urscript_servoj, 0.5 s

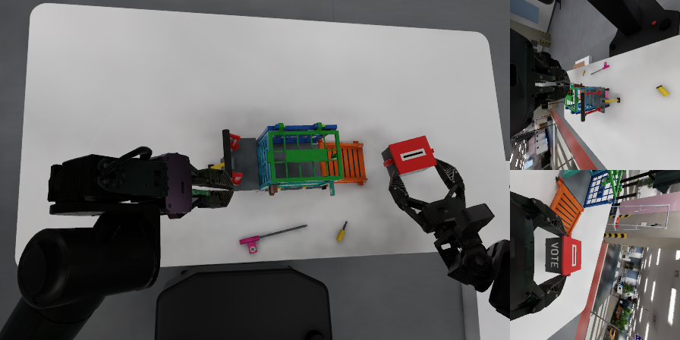R joints -73 -69 138 -106 -58 -38 -45, 443 -306 96, 91 15 -38, 23 -96 17, 88. L joints -13 41 -9 -133 174 -50 89, 363 127 238, 3 -71 -71, 100 4 0, 0. Camera 300 194 843, 15 -18 -97, -3 -98 18
servoj([-1.2701, -1.2026, 2.4169, -1.8522, -1.0207, -0.6567, -0.7870]) # right
rq_move(24) # right
servoj([-0.2229, 0.7188, -0.1526, -2.3141, 3.0434, -0.8640, 1.5529]) # left
rq_move(255) # left

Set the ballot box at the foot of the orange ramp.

servoj([-1.0567, -1.0212, 2.3282, -1.6994, -1.0248, -0.9148, -0.9742]) # right
rq_move(132) # right
